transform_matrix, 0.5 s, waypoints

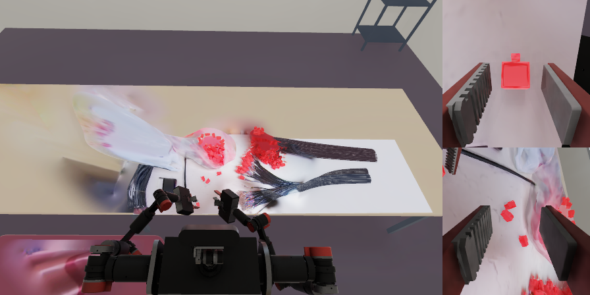R 392 -12 151, 69 55 -47, 63 -14 77, 33. L 388 101 33, 16 -55 -82, -96 -26 -1, 34. Camera -121 -21 1331, 57 -1 -82, 0 -100 2
right matrix: -0.356 0.625 0.695 0.392 0.826 -0.138 0.547 -0.012 0.437 0.768 -0.467 0.151; gripper: 0.033
left matrix: 0.212 -0.965 0.155 0.388 -0.793 -0.263 -0.549 0.101 0.571 -0.007 -0.821 0.033; gripper: 0.034

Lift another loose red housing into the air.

right matrix: -0.358 0.625 0.693 0.392 0.825 -0.136 0.548 -0.012 0.437 0.768 -0.467 0.151; gripper: 0.034
left matrix: 0.243 -0.939 0.244 0.425 -0.751 -0.341 -0.565 0.087 0.614 -0.046 -0.788 0.059; gripper: 0.033
